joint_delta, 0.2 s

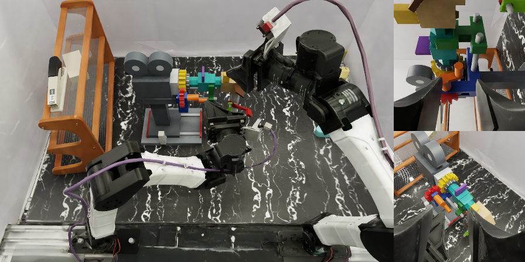R joints 29 73 91 -28 -19 -3, 309 -72 419, 66 74 -17, 75 -66 0, 46. L joints -67 109 65 47 -74 92, 320 -7 231, 99 12 0, 0 0 -100, 42. Camera -172 -4 921, 52 4 -85, 2 -100 -4

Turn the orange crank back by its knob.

R500500500500500500501 L519510512496514498494
